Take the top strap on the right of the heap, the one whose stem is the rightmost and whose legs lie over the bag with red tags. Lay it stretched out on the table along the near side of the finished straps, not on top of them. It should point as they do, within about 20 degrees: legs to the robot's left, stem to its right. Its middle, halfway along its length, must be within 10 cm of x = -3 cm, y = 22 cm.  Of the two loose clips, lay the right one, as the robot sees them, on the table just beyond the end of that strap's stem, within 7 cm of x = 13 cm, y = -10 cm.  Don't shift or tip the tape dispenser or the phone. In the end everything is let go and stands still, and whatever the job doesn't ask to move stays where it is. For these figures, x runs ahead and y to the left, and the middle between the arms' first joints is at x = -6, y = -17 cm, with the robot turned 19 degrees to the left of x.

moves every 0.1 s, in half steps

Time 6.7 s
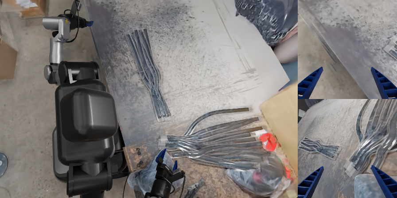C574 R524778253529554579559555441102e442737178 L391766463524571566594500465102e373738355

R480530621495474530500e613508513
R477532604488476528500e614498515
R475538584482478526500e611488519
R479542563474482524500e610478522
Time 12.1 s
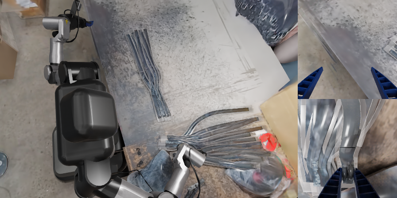C574 R542811250500600499510499400021e506713204 L391766463524571566594500465102e373738355

hold
hold
R514488502501500496490e502492499
R546458501501498490490e510472501
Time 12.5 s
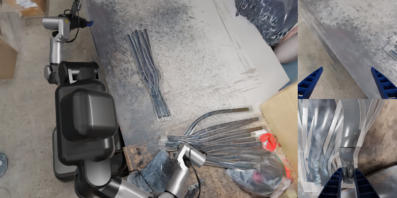C574 R543809250501600500510499400021e506711204 L391766463524571566594500465102e373738355

R585418502501494482490e518444503
R618378502502492473490e522418504
R639340502502492465490e518398503
R643310503504492459490e510386501
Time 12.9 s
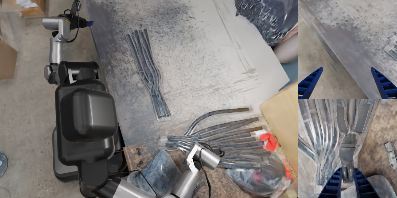C574 R567783251520598502515499401021e509695205 L391766463524571566594500465102e373738355

R634290505506492458490e501382498
R616284501506494460490e490388497
R594292501507496462490e483400495
R568316502508498467490e477416493
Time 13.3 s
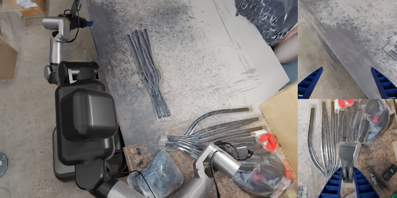C574 R588742252545589508519499402021e508674204 L391766463524571566594500465102e373738355

R545354497506498475490e478438491
R524410497505498485490e485464495
R509464498502500494490e492484498
R502494499
